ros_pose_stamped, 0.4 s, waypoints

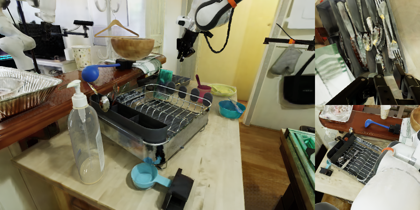R 661 -292 214, 34 -24 -91, -78 47 -41, 20. Camera 391 614 380, 36 -82 -44, -91 -42 4
pose: {position: {x: 0.6607, y: -0.2915, z: 0.2144}, orientation: {x: -0.480, y: 0.851, z: -0.192, w: 0.092}}
gripper: {position: 0.0199}

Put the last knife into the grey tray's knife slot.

pose: {position: {x: 0.6181, y: -0.1251, z: 0.2349}, orientation: {x: -0.267, y: 0.952, z: -0.147, w: 0.030}}
gripper: {position: 0.0195}
